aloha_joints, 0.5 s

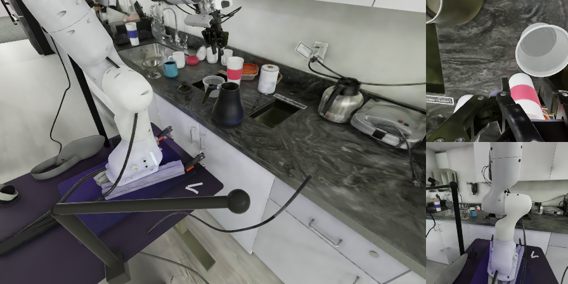R joints 2 -20 9 -139 -2 130 5, 477 75 239, 21 -6 -98, -7 99 -7, 40. Camera -181 -624 549, 50 56 -67, 74 -67 0
[0.035, -0.358, 0.150, -2.422, -0.043, 2.273, 0.092, 0.45]

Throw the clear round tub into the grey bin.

[0.065, -0.249, 0.074, -2.553, 0.122, 2.523, -0.006, 0.44]
